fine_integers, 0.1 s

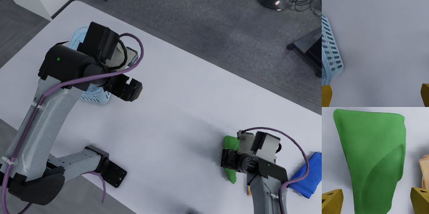R 276 -187 68, 27 11 -96, 37 -93 0, 70. L 247 249 270, 42 -1 -91, -1 -100 0, 89. Camera 51 -7 803, 33 20 -92, 52 -86 0
27603,-18697,6846,-30003,-5802,-4432,6978,24731,24874,26996,30625,-108,6732,8901

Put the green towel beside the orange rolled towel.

25412,-20383,15006,-29793,-5754,-5206,7112,24731,24874,26996,30625,-109,6730,8978
